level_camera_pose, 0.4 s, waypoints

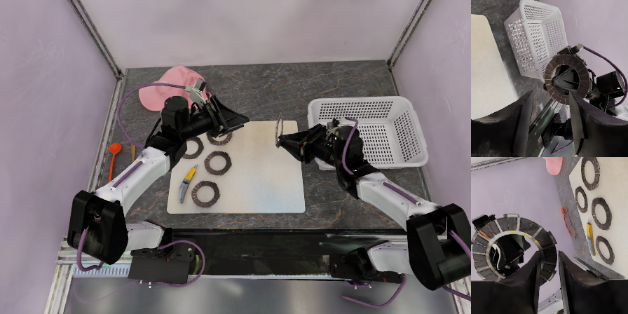R 98 751 434, -67 29 68, 11 95 -29, 20. L -29 693 466, 83 21 51, 37 -90 -24, 40. Camera 945, -6 89 45, 100 6 0
R525688359433529568511595471020 L493673367583521551537410476040

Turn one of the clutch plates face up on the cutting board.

R538707348476583550532556423000 L475699365558563552581458459040
